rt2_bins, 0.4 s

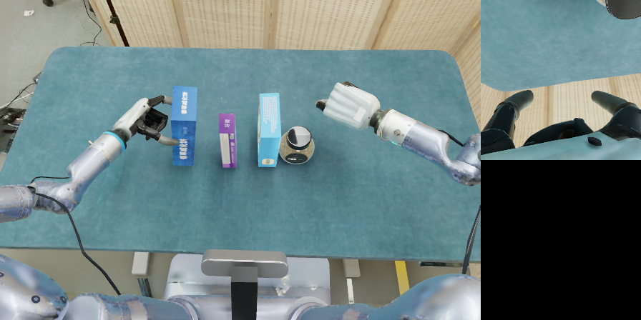R 499 -223 193, 61 -20 -77, 31 95 0, 66, tips 3 90 122, -9 145 136, -17 81 89, -32 82 77, -48 76 69. L 449 184 173, 8 -98 -17, 100 8 -2, 94, tips 15 73 134, 26 157 140, 39 79 103, 47 79 80, 66 76 77. Camera 7 -4 849, 46 3 -89, 4 -100 -1

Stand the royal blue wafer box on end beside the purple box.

0 128 128 128 128 128 128 74 128 128 128 128 128 128 128 128 128 128 128 128 128 128 128 133 114 124 110 125 124 133 128 128 128 128 128 128 128 128 128 128 128 128 128 128 128
